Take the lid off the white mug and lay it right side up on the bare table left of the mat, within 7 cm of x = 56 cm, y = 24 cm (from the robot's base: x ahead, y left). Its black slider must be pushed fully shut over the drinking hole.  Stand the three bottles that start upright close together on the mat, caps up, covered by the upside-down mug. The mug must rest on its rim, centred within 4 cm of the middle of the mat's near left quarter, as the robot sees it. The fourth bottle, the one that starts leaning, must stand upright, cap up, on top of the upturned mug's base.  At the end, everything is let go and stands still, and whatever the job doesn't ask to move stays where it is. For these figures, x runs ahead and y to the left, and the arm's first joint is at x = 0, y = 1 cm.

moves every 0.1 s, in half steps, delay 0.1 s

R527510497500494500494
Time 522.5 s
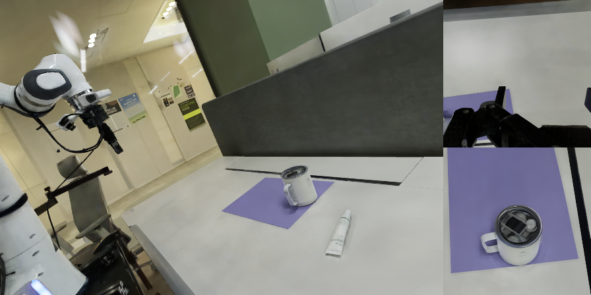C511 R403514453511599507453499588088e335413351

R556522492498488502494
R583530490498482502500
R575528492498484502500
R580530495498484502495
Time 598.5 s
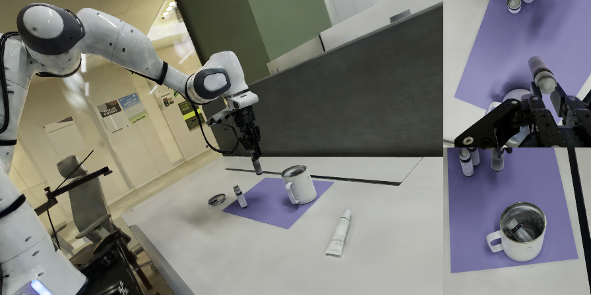C511 R508560454496600501545501589019e418435407

R462490529498446491490
R462490529498446491490
R466492528498448491490
R468496527498450491490
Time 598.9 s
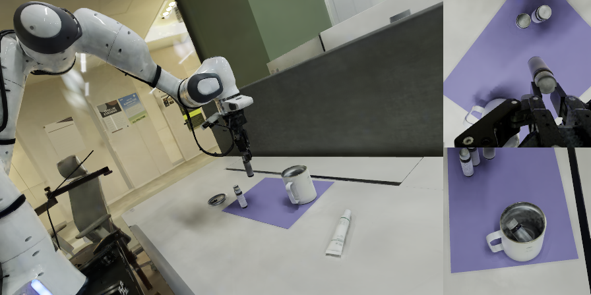C511 R501561460496600501519500598019e416433407

R473504523498454491490
R478512520498458491490
R485536515498466491490
R491560515498472491490
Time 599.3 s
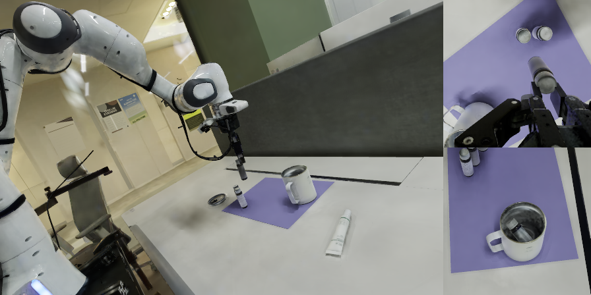C511 R494563464496600500496500600019e415432407

R500558510498480491490
R511570508498488491490
R517570505500492492490
R522568504500496492490
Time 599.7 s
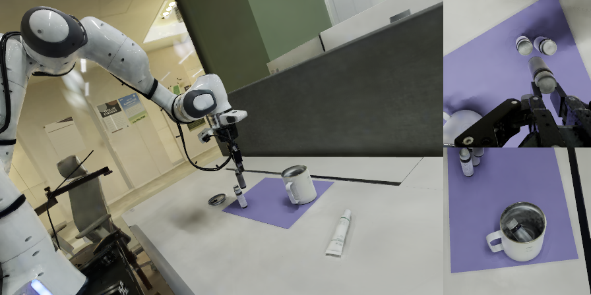C511 R491572464496600500486500599019e416435409

R521558506500498492490
R519548506500498492490
R519538508499498494490
R519530508499498494490
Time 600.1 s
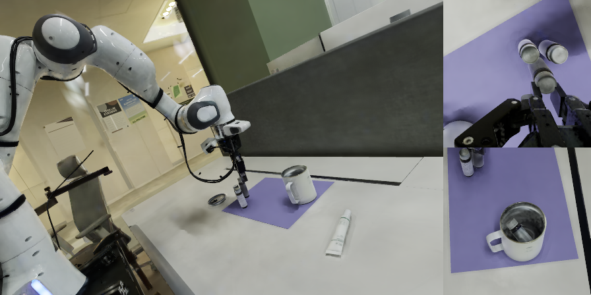C511 R490580464496600500485500599019e419439411

R519524510500498492490
R517522509500498492490
R515520507500498492490
R511518504500498492490
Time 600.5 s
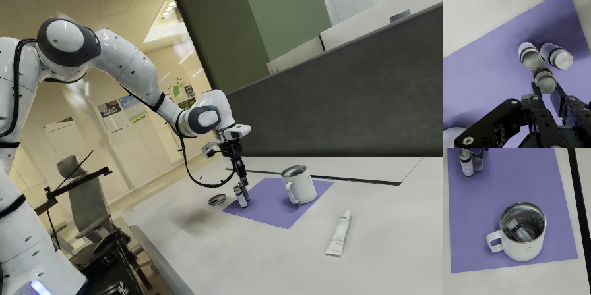C511 R489584464496600500485500599019e420440411

R507516503500498492490
R509512504499500494490
R511508504499500494490
R515504505499500494490
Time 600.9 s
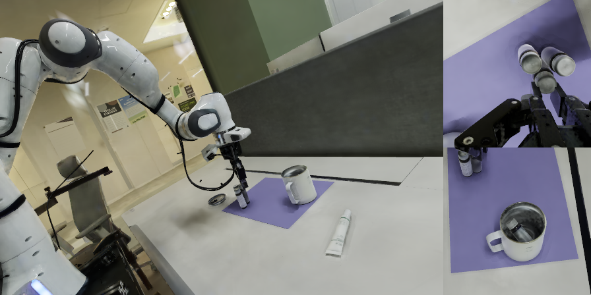C511 R488585463496600500485499599019e420441412

R515504505499500494490
R515504505499500494490
R515504505499500494490
R515504505497500493490
R511504504
R509502504
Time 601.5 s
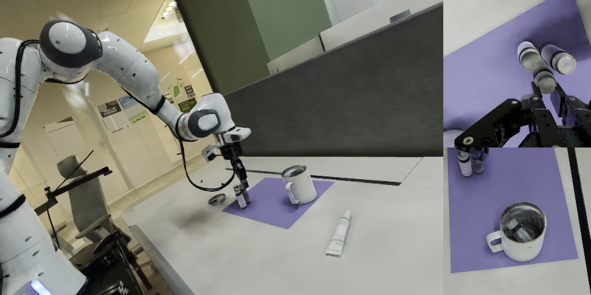C511 R489586464498600500484500599019e420441412

R508502502
R508500502
R508500500
R506500499
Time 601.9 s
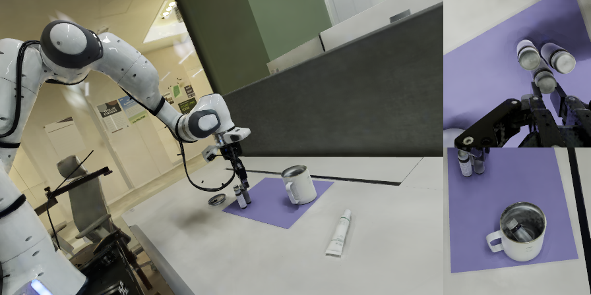C511 R490586464499600499485501599019e420442412

hold
hold
hold
hold
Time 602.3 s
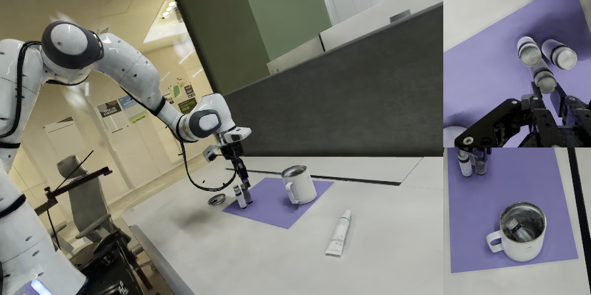C511 R490586464500600499485501599019e420442413

hold
R498498500500500500522
R498498500500500500522
R498498500500500500522
R498498500500500500514
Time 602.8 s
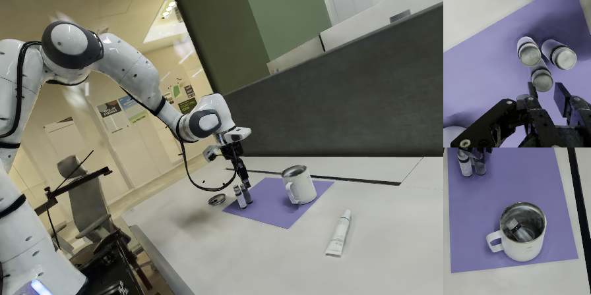C511 R490586464500600499485501599032e420442413

R498498500500500500505
hold
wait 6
R498464498
R501430496500498500500
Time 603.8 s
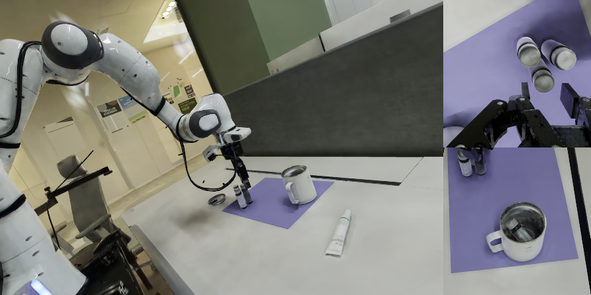C511 R490586464500600499485501599042e420441413

R511420476503486496500
R517424452503474494500
R522442427505462493500
R528460410505456493500
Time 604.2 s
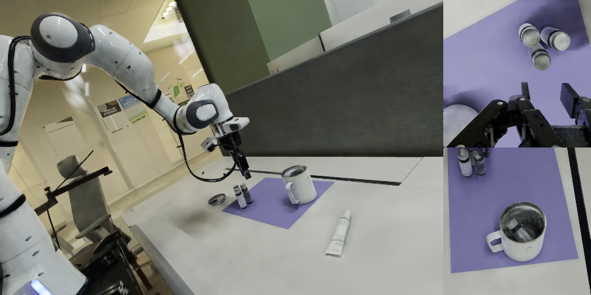C511 R494577463504600500479500598042e418437410

R532472408508452489500
R531476414510450488500
R530480420513450484500
R529482422516452483500
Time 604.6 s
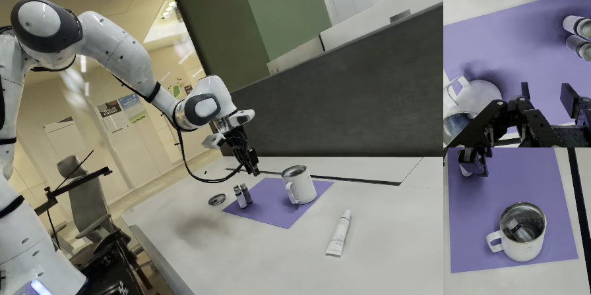C511 R502573450508600504459500591042e420433401

R530488420518456479500
R530492418521458476500
R516494440518470481500
R516500438519474477500
